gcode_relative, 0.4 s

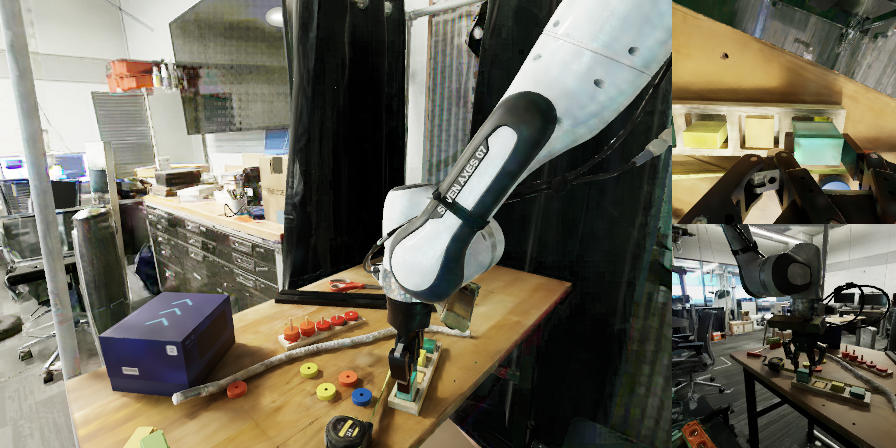R 413 11 45, -1 -1 -100, -34 94 0, 38. Camera 93 461 471, 71 -65 -25, -68 -73 -5

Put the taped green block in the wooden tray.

G91 G1 X1.7 Y-0.7 Z-7.4 A0.0 B0.0 C0.0 S0.5
